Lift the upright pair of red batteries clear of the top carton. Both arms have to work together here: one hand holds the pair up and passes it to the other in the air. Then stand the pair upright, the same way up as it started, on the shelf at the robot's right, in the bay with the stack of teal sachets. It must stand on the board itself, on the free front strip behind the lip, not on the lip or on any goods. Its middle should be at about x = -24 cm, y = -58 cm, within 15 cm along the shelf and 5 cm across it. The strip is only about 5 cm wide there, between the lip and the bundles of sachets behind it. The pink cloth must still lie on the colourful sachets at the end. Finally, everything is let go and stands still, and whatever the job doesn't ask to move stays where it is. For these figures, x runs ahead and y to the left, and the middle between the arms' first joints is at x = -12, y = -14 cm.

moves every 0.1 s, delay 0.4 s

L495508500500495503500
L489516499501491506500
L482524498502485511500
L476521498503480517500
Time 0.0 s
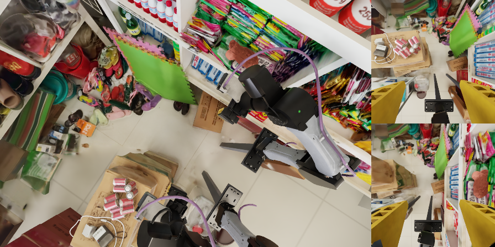C585 R537665285460588524553500585093 L482666201462589524554500584093

L470518499503477521500
L465515499504475524500
L461514498504474525500
L461514497505473525500
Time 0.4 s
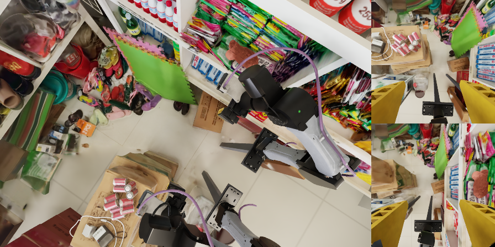C585 R537665285460588524553500585093 L481676200461590521547500588093

L460511497505472526500
L461510497505472526500
L461509496505472527500
L461512495505472526500
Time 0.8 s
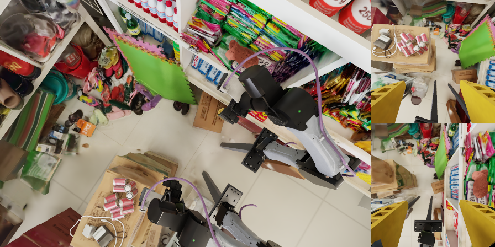C585 R537665285460588524553500585093 L476689200447584511529507595093

L461516495505472525500
L462518495505473525500
L469506496505479522500
L470506495505482520500
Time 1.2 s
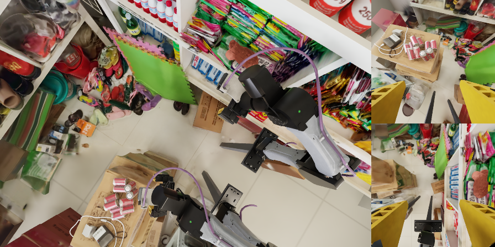C585 R537665285460588524553500585093 L468699199432573497506509599093

L470506495505484519500
L472513495504485516500
L478513494503487513500
L481507494503490512500
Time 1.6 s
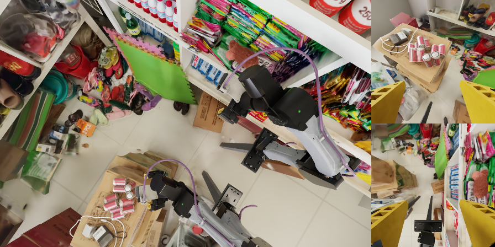C585 R537665285460588524553500585093 L460710198425563483485509599093

L483502493503492511500
L485503492502494508500
L487504491501494506500
L489503492500495505500
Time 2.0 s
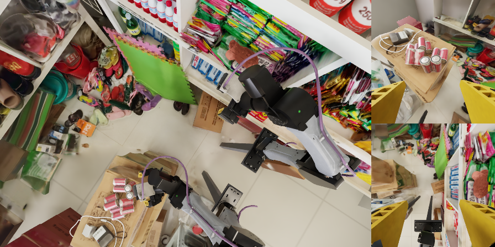C585 R537665285460588524553500585093 L454718199421557477476505597093

L491504493500496504500
L492504492499496504500
L492505492499497503500
L493506492499497503500
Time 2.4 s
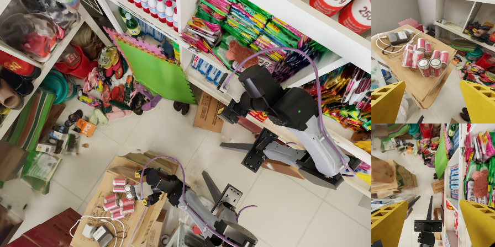C585 R537665285460588524553500585093 L451720198419554476473502596093

L494503493499497503500
L495501495499498502500
L496499496499498502500
L496498495498498502500
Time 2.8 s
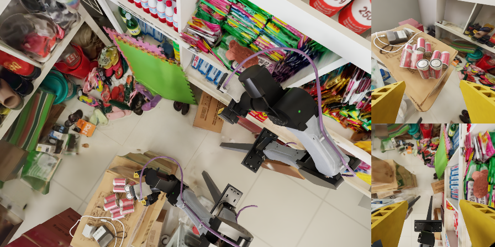C585 R537665285460588524553500585093 L449723197419553475471501596093

L497499495498498502500
L497499495
L498499495
L499499496
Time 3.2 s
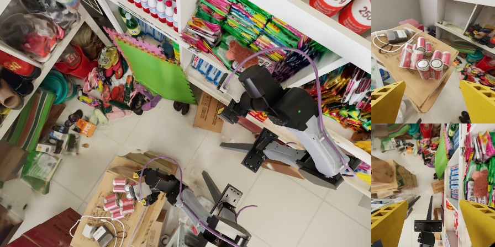C585 R537665285460588524553500585093 L449723197419552475471500596093

L499499497
L500499498
hold
hold
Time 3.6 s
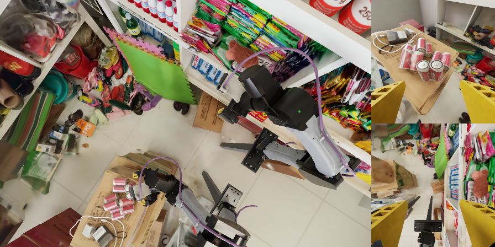C585 R537665285460588524553500585093 L448723197418551474470500595093

hold
hold
L496509498502501499500
L493518497503501498500
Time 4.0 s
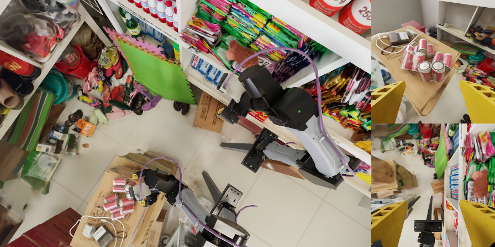C585 R537665285460588524553500585093 L448723196418550473469501595093

L489528496504502498500
L489530499506504497500
L491522504506506498500
L489514507507506500500
L488510509506506501500
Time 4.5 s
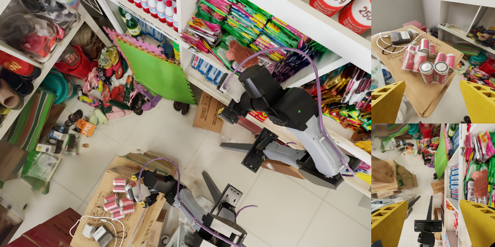C585 R537665285460588524553500585093 L446726194419551471467502594093

L488512508505505500500
L488510507505505500500
L489504509505505501500
L487500510505505502500
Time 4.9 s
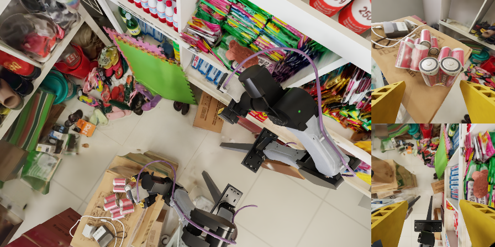C585 R537665285460588524553500585093 L444733191420553472467501594093

L486499509504504502500
L485501509504504501500
L484500508504504501500
L485500508504504501500
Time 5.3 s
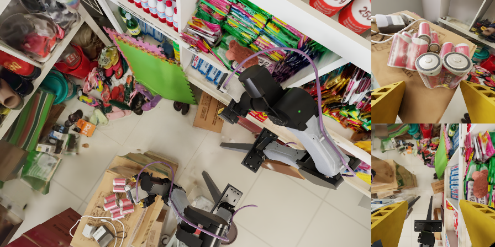C585 R537665285460588524553500585093 L443737190421555473468500595093

L488500509504504501500
L491500510504504501500
L492500510504504500500
L493500510505504500500
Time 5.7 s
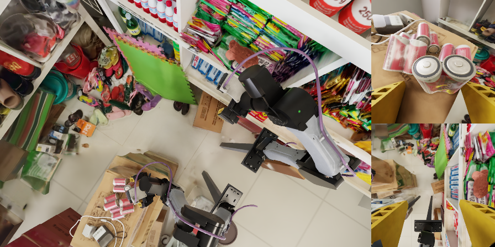C585 R537665285460588524553500585093 L441738190420554473468500595093

L493500510505504500500
L494500509504503500500
L496500507503502500500
L498500505
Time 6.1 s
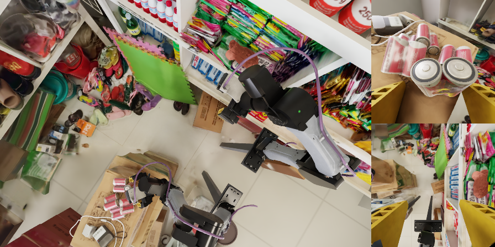C585 R537665285460588524553500585093 L440738190420554473468500595093

L500500502
hold
hold
hold
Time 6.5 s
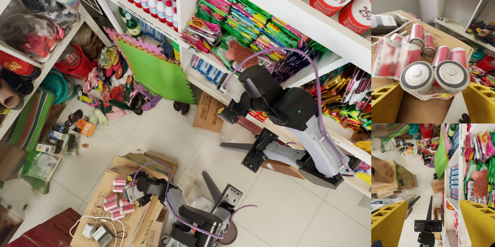C585 R537665285460588524553500585093 L438738192419555478471497596093

L501500500500499500495
L501500499500499500495
L501500499500500500492
L501500499500500500492
L501500499499500500492
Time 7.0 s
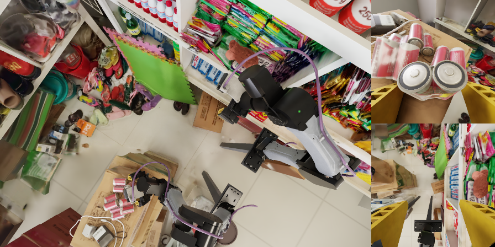C585 R537665285460588524553500585093 L438738192419555478472496596092

L501500499499500500492
L501500499499500500492
L501500499499500500492
L501500499499500500492
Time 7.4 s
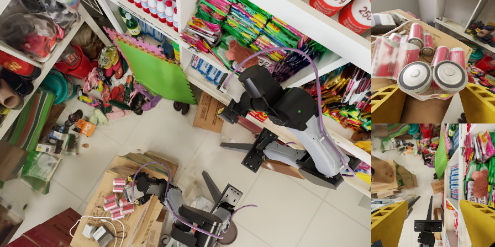C585 R537665285460588524553500585093 L438738192419555478472496596081

L501500499499500500492
L501500499499500500492
L501500499500500500492
L505493500500500500495
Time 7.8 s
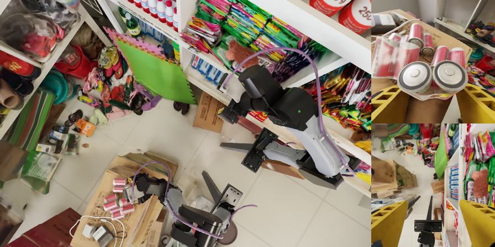C585 R537665285460588524553500585093 L438738192419555478472496596070

L509486501500500500495
R498502499500498501500 L513472501500504500506
R497504497500496501500 L515458500500508501500
R496504497500495502500 L511459502501508502500
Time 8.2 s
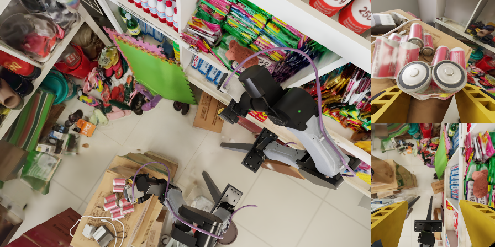C585 R537665285460588524553500585093 L438738192419555478472496596066

R493504495501491504500 L507453507502514504500
R489504492501488506500 L508455508501520503500
R489502492501488507500 L508464505500518502500
R487501489502485509500 L510467510501521504500
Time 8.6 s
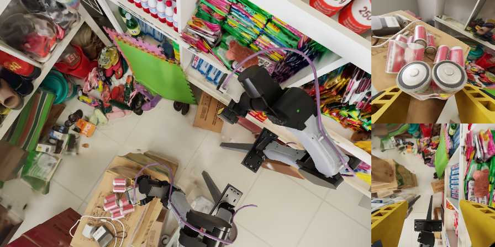C585 R538666285461589523552501585093 L442733192420556480474497597066

R485501487503482511500 L513472517501525504500
R483504485502479512500 L519478522501529504500
R481504484502478513500 L519476525502530505500
R479504485502477513500 L519477529503531507500
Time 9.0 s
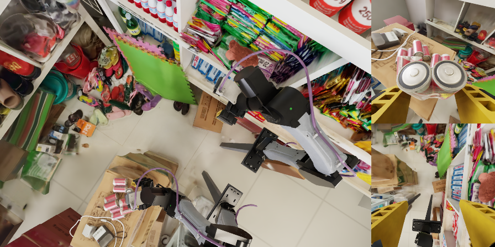C585 R536671284459589518545502589093 L444722193417555493488495599066

R479504485503476514500 L520479531503532507500
R479503484503476514500 L522480532503532508500
R480503484503476514500 L522479532504533509500
R480502483503476515500 L522478533504533509500
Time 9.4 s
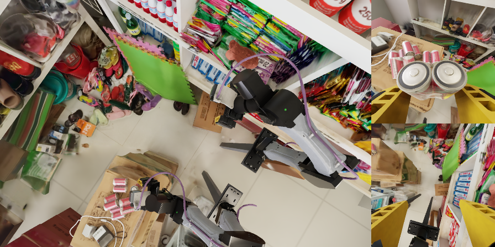C585 R532675280452587510529505595093 L450719197418556512510494599066

R480502483502476515500 L523477533505533510500
R480503482502475515500 L524477533505533510500
R479503482501475514500 L526478532505534509500
R479505482501475513500 L527478532505534509500
